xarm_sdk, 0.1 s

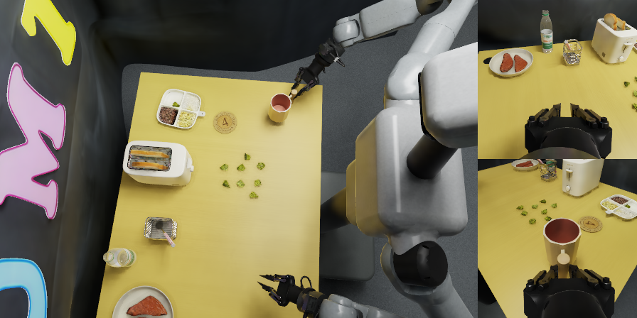R 241 -402 113, 49 51 -71, 73 -68 1, 22. L 320 296 191, 71 -21 -67, -24 -97 5, 21. Camera 391 251 1391, 3 -28 -96, -100 -9 0
right.set_servo_cartesian([241.0, -402.0, 113.1, 179.5, -45.1, 47.2])
right.set_gripper_position(210)
left.set_servo_cartesian([319.8, 296.1, 191.0, 175.5, -47.7, -10.3])
left.set_gripper_position(198)

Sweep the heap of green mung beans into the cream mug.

right.set_servo_cartesian([206.2, -388.8, 112.2, 179.8, -45.1, 47.7])
right.set_gripper_position(0)
left.set_servo_cartesian([333.9, 268.3, 187.2, 174.3, -44.6, -9.9])
left.set_gripper_position(153)
